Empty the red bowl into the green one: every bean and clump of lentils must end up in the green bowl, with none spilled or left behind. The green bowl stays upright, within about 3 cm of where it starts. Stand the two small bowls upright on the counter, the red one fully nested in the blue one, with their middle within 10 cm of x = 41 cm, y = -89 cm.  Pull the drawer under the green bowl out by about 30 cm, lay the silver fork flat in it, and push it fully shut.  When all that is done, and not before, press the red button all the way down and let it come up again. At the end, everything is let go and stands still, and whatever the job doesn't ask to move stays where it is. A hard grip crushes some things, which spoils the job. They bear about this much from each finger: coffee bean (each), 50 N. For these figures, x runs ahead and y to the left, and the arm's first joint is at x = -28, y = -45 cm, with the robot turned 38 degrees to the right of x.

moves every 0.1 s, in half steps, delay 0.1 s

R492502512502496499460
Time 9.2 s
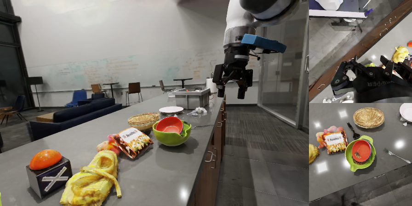C510 R560524374485598490408482465089e648435293

R482504525505492496460
R457508561511478491460
R433512595516466484461
R410516627520456478471
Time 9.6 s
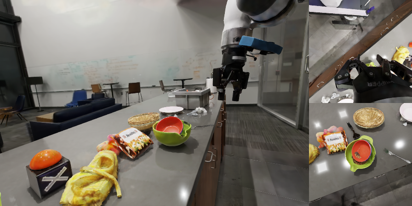C510 R558524378487599492409485461061e646434296

R393522646521450475481
R385528659521448475491
R383530665521448475500
R382534668519450476500
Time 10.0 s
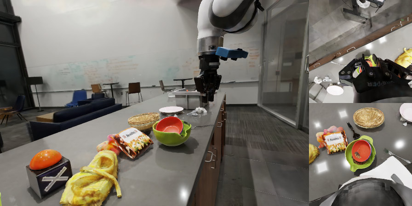C510 R545527395499600504420501439037e632431314

R384534667519452476500
R383540665519454479500
R383544663519454479500
R388548653517458480500
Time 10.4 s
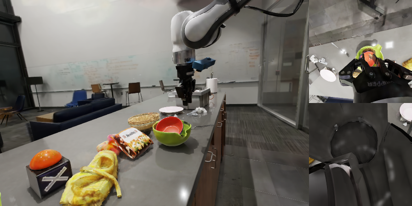C510 R531532417508598516438517423037e616435335

R392550645516460482500
R411538615513470487500
R432526590509478490500
R459510557506486492500
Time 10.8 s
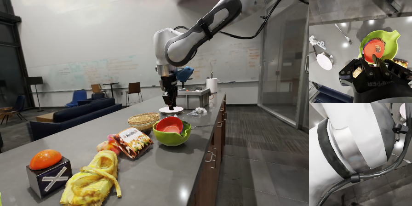C510 R517540435511596525454527415037e604444350

R480496535505492493500
R493488519502496493500
R500486513502498493500
R503486510502498493500
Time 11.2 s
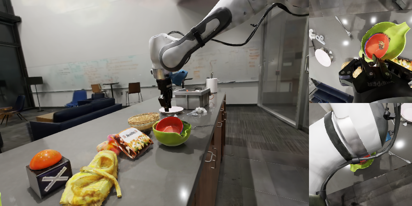C510 R513542440511596527458529414037e600448355

R505490509501498494500
R504494507
R502498506
R501500504
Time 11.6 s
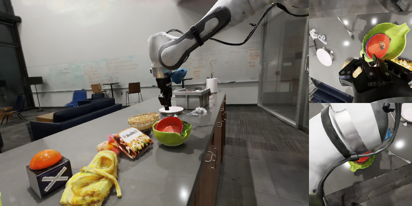C510 R513540441513595527459530414037e600448355

hold
hold
hold
hold
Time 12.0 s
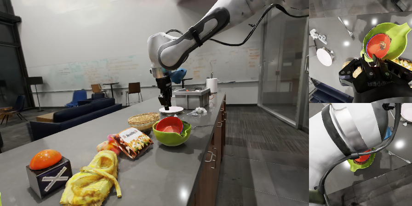C510 R513541441513595527459530414037e599449355

hold
R509508498503502500500
R517520496
R527540495504504499500
R532554494507506499500
R527550495507506502500
R520548496505506503500
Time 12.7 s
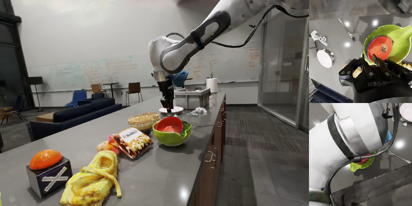C510 R517545442516595528459532415037e599449356

R513542500504504505500
R508536504504504505500
R505534503504502505500
R503526503504502505500
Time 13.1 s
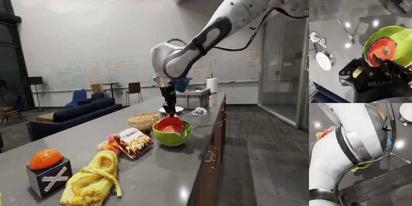C510 R519551442517594529459533415037e599449356

R501524502504502507500
R500522500504504507500
R501524502502504506500
R501526502502502506500
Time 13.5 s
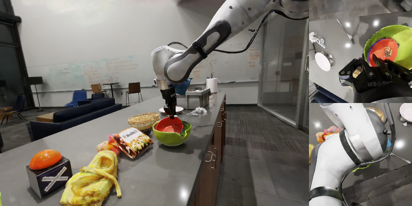C510 R520553443517594529459534415037e599450357

R500522500502502506500
R497516500502502506500
R499510498502502506500
R497506497504502507500
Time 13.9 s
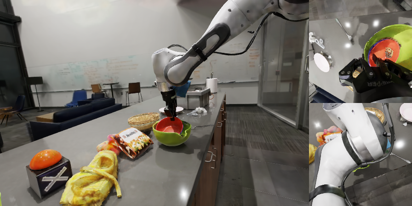C510 R520556444518594529459533415037e599451358

R497504497504502507500
R499506498502502506500
R502504496
R505502496
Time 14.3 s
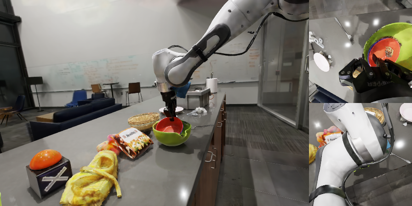C510 R519556444516594529458533415037e599451358

R505498496
R506496498
R506494498
R504492499
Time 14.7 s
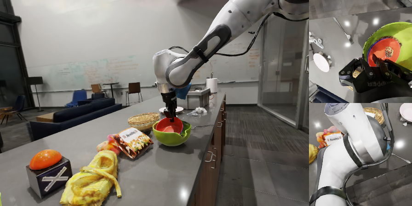C510 R519557443515594530457533416037e599451358

R502494499
hold
hold
hold
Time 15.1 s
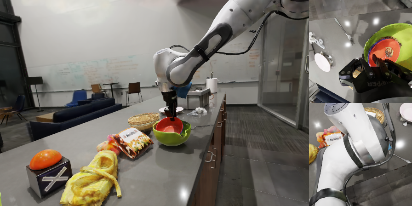C510 R520556443515594530457533416037e599450357

hold
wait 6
R500502500500500500463
R500502500500500500463
R500502500500500500465
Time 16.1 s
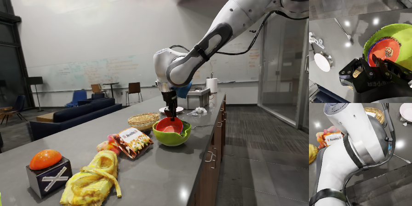C510 R520556443515594530457533416030e599450357

R500502500500500500476
R500502500500500500486
R500502500500500500493
R500502500500500500494
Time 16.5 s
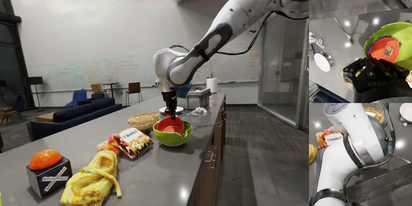C510 R520556443515594530457533416007e599450357

R500502500500500500494
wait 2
R499484498503500497494
R496466495507500496494
R495436491522498489494
R494408490534498485494
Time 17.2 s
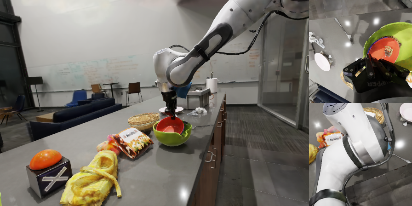C510 R519555443515594531458535416007e599450356

R494388484549494477494
R497380481559492474494
R506392479565492472494
R512408477566490473494
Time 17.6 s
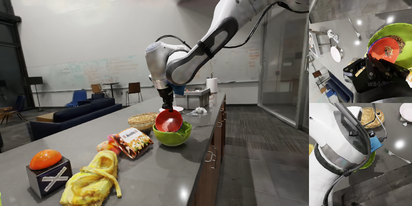C510 R517543442523582553468557425007e598447351

R516426476568490475494
R518436475567490478494
R514446470564492480494
R510452465558494483494
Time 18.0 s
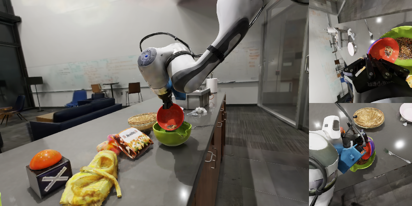C510 R517535439528556578482583447007e596445343

R505458459554496484494
R499462459551498486494
R494468458549498487494
R488476458549500487494
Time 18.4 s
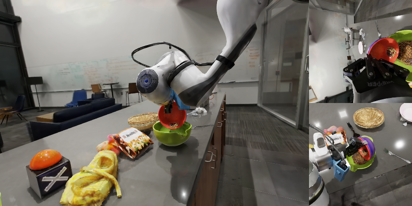C510 R517531433529532590491595469007e593445339

R485484457549500487494
R483488454549502487494
R484490462544502490494
R484490469538502492494
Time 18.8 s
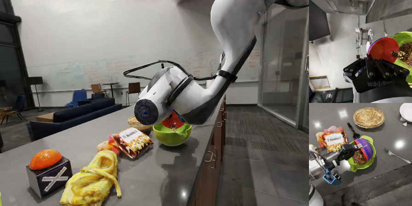C510 R516530426530509595499600491007e587449336

R486486483526502494494
R489482496517502499494
R490480503511502501494
R492478506508502501494
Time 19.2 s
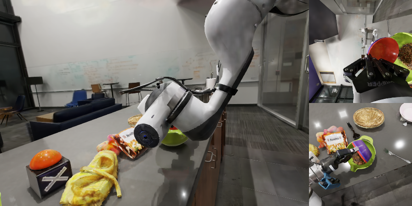C510 R515532422529498596502600502007e582453335

R493478504508502501494
R493480504508502501494
R493484501506502501494
R494492499
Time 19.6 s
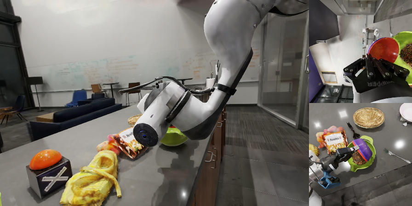C510 R515529423530496595502600504007e581453335

hold
hold
hold
hold
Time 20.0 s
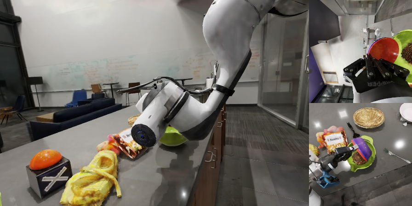C510 R514529423530494595501600505007e581454335

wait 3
R505496506495504507494
R510490512492506512494
R524480532481516527494
R540472548469524541494
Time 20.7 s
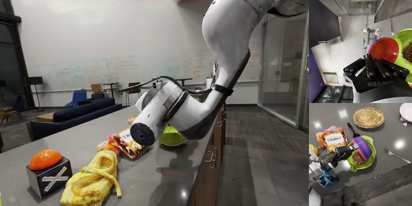C510 R514528423531495595500600505007e581453335

R548466564458528556494
R553458573453530565494
R556464576451532569494
R557474578452532571494
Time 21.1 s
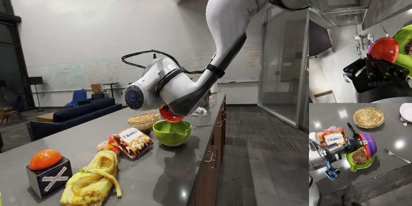C510 R521523433544519588475596491006e587449338

R555494582453530568494
R553510589453530568494
R552528600453530568494
R550540610454530567494
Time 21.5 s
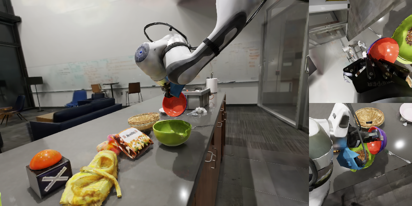C510 R531522447546553571442579480006e597444343

R548548617455530568494
R543554620455530568494
R534558622457530570494
R527562626458530569494
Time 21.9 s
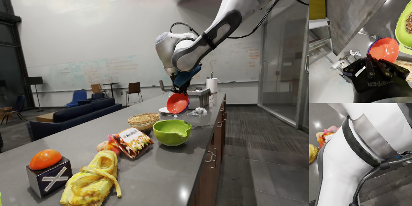C510 R541529463535580548416550478006e603445352

R518564625460530570494
R514564626461530569494
R505570618462530570494
R500576612464530569494
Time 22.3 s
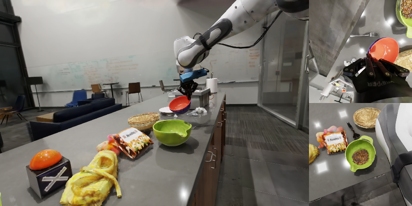C510 R550539480513596524402516488006e607452366

R490588591469526562494
R484598571471524556494
R476600543477518545494
R471598524484516540494
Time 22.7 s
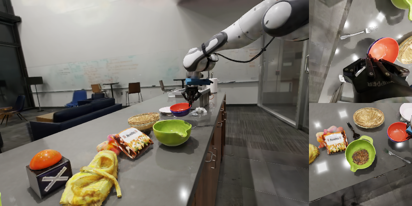C510 R553554491489599506401489502006e611464379

R469572516492510528494
R473548512497506521494
R479528512500504516494
R483516514503504513494
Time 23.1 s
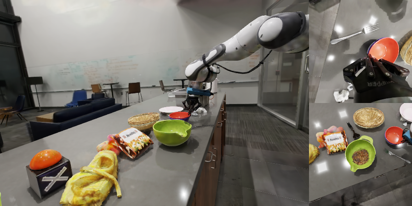C510 R551568491479598501402479508006e613472385

R487514516503502510494
R490516513503502510494
R492512512503502510494
R492510512502502509494
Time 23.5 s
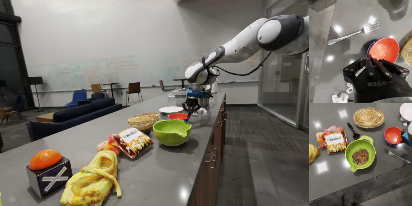C510 R550571492478598501403478508006e612473386

R492510509502502509494
R492510509502502509494
R492510509502502509494
R492510509502502509494
R495508507501502507494
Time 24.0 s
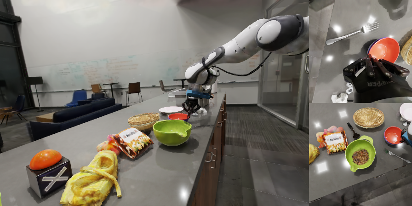C510 R550571492477597501403477508007e613474386

R498508504
R498506504
R497506503
R498506501
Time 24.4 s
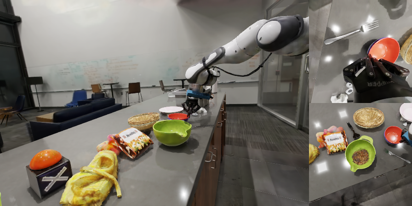C510 R549571493475597502404475509007e613474387

R498506501
R500506500
R500506500
R500506500500500500526
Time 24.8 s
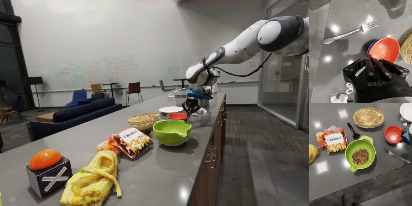C510 R549571493474597502404474509007e613474387

R500504500500500500526
R500504500500500500525
R502498499500500500515
R506472501500500500506
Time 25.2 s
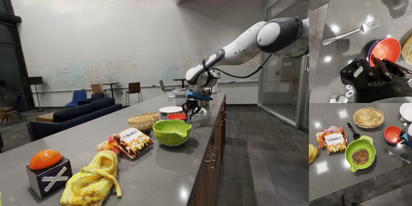C510 R549574493474597502404474509029e613475387

R510450499
R520416493
R531390484
R548390452495500509509
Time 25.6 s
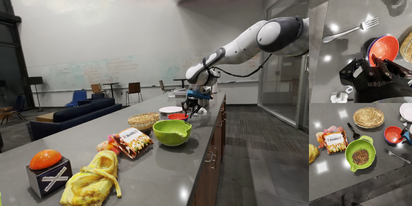C510 R550570495474596504404473509032e614473386

R564402421493500519509
R586442371487500531508
R606474336486502540500
R617496312489504546500
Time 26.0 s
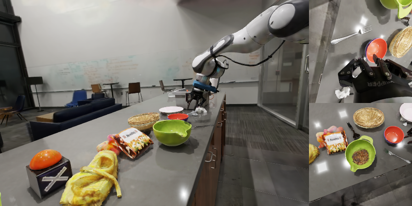C510 R555557489460592501409460510041e622462381

R621508298489506546500
R617524293492506546500
R608536295492506546500
R587568311492506543500
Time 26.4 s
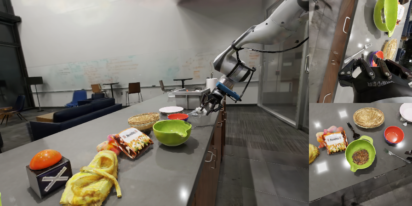C510 R570560467435576497424436515041e636449370

R566592326491504542500
R533618355491502539500
R509634383492502538500
R489642412493500535500
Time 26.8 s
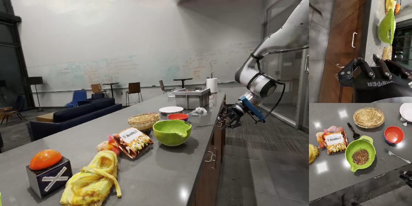C510 R581575444421561497440423520041e644448368

R481644433493500535500
R483616457495500528500
R489586478496502524500
R496544498499502514500
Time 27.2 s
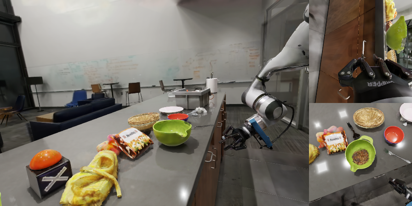C510 R579597431413549495451416523041e652460379

R498512510501502510500
R499490511499500506500
R499482508
R501482504
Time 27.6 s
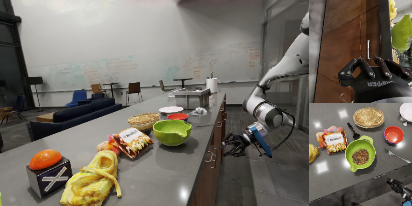C510 R578602432411546496454414523041e655467383

R500484500
R502486499
R503490497
R505492496
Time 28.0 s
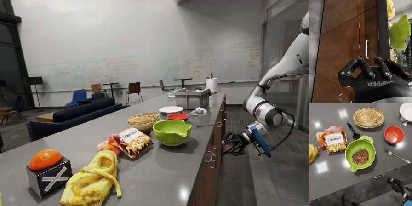C510 R578601432410544496456413523041e655467383

R502494496
R501498494
R499500493
R499502493
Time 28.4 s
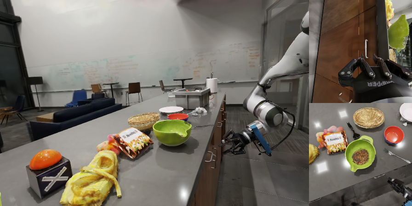C510 R578600433410544496456413524041e654466383

R501502492
R503502495
R503502497
hold
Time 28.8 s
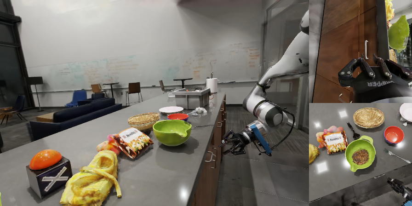C510 R578600432411544495456414524041e654466383

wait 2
R490506498
R478514495
R457524492
R444532492
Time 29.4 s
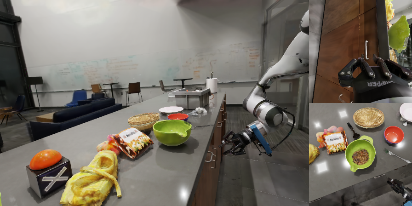C510 R577600431411544494456414524041e653466383

R445534496
R447538502
R454538507506504501500
R459536513506506501500
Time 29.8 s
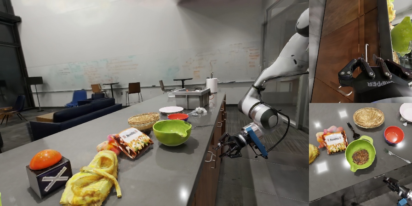C510 R571602428411545492455414524041e650467384

R463532518506506501500
R470528520504506502500
R473526520504504502500
R473526520504504502500
